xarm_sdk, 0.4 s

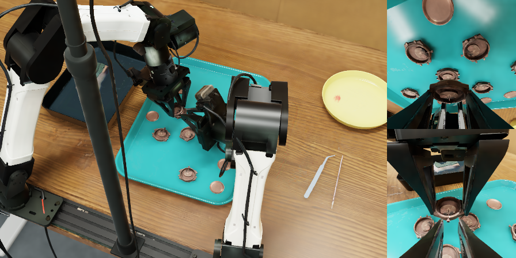R 319 -19 68, 25 93 -26, 96 -26 -2, 14. L 325 14 75, -10 -29 -95, 97 -26 -2, 37. Camera -343 -303 999, 55 22 -81, 38 -93 0
right.set_servo_cartesian([318.7, -19.1, 67.5, -176.3, -74.8, 71.2])
right.set_gripper_position(127)
left.set_servo_cartesian([324.8, 13.9, 74.7, -179.0, 17.8, 75.2])
left.set_gripper_position(333)

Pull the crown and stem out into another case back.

right.set_servo_cartesian([318.0, -16.3, 69.2, -175.3, -75.0, 70.6])
right.set_gripper_position(123)
left.set_servo_cartesian([324.5, 13.6, 74.7, -178.9, 17.9, 75.2])
left.set_gripper_position(231)
